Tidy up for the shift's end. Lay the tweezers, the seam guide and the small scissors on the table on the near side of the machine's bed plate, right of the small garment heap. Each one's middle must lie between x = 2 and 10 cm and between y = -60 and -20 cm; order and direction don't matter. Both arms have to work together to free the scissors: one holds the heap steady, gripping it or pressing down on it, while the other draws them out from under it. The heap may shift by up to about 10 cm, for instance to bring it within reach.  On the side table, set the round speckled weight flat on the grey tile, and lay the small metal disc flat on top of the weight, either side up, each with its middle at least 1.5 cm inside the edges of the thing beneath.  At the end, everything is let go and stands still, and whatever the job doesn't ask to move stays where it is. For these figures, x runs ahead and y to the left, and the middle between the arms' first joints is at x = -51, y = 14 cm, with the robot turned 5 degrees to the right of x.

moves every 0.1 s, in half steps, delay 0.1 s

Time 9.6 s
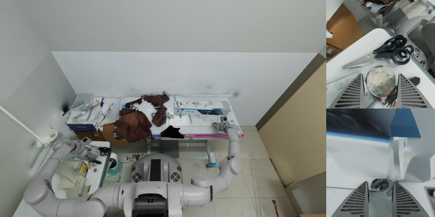C550 R639805457494574567600500509061e602733328 L367805381519596522576500434084e368690287

R498502502 L502506500
L504504500e497514494
L504502500e497514494
L501490510
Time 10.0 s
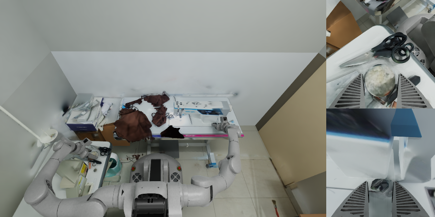C550 R639806457494574567600500509061e602733329 L367807380519596521575500434084e368690287

L500496504
hold
hold
hold
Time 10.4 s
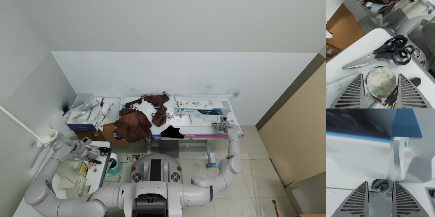C550 R638806457494574567600500509061e602733329 L367806381519596522576500434084e368691286

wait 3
R499504504 L500506500
R499508508 L500510500
R499508508 L502508502
R499504504 L502504504
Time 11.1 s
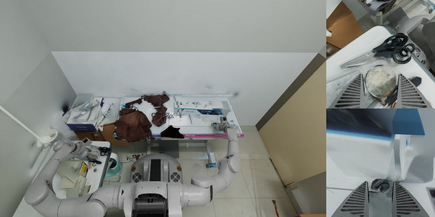C550 R638807458494574567600500509061e601733330 L367808380519596522576500435084e368691287

R500502502500500500460 L502500504502500500460e498512496
R500500500500500498460 L502498504502500500460e497512494
R502500500500500498460 L501496506502500500460
R502500500500500500460 L498498502500500500460
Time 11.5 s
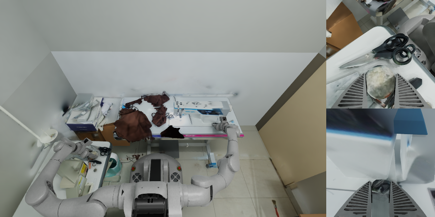C550 R638807458494574567600500509044e600733331 L367808381519596522576500435070e368693286

R502500500500500500460 L498500500500502500460
R502482500 L500482500
R502464500 L500464500
R522448479500504500490 L469454512500484500490
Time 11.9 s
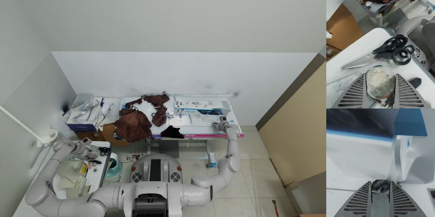C550 R638806458494575566600500509044e601732330 L367805381519596523575501434070e368692286

R541442459502510502490 L438454522498466500490
R555456439498514500490 L422446536500460500490
R552468431496514499490 L421440542502460500490e506480533
R530486454496508499490 L453462526500476500490e503492522
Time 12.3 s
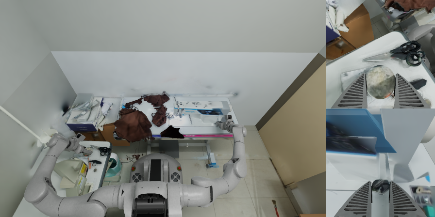C550 R645792452498573568600500502044e607730323 L356797384514596524587500452070e369689288

R511510474 L485468526504492500490
R499510490 L500484514
R499508492 L496496502
R499508494
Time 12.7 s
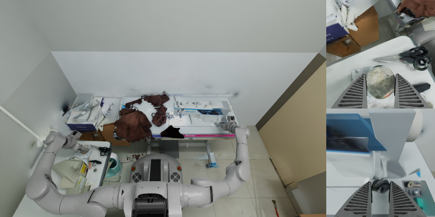C550 R648791449501573568600499500044e610730319 L352793388513596526591500458070e369688291

R497510494
R497508494
R498504496
hold
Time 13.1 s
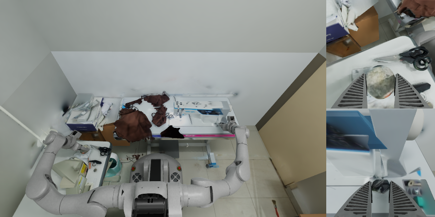C550 R648792448500574567600499500044e610730319 L352793388512596526591500458070e369688291

hold
hold
R506508497 L494508501500490500490
R511516493 L486514500500482500490
R515520490500502500490 L486514500500478500490
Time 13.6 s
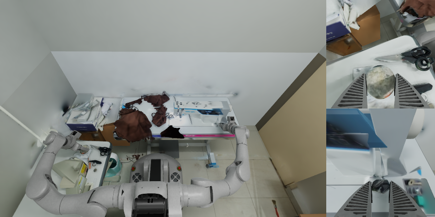C550 R648793447500574567600500500044e610730319 L350794388511596527592500461070e369689291

R517522488 L486512502502478500490e495526495
R517520490500504500490 L486514504502478500490e495532495
R517518490 L485508510502478500490
R515520490502504500490 L487506510502478498490
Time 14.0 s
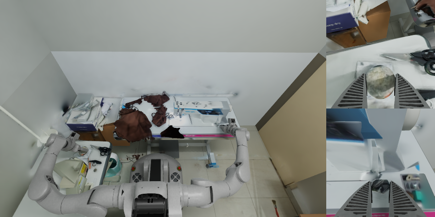C550 R651797445501575567600500499044e610731317 L346798387506596527597501476070e368693290

R515520490 L485508508504478498490e498532500
R515522490 L485510506502478498490e498540498
R515520492500504500490 L487514506502478500490
R513522492 L489508511504480500490
